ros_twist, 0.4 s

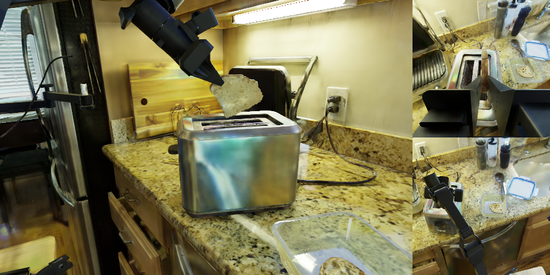R 526 41 288, 67 -29 -68, -44 -90 -5, 10. Camera 202 -380 333, 54 78 -30, 82 -58 -3

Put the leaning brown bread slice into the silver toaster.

twist: {linear: {x: 0.009, y: 0.007, z: -0.053}, angular: {x: 0.02, y: 0.07, z: -0.04}}
gripper: {position: 0.010}
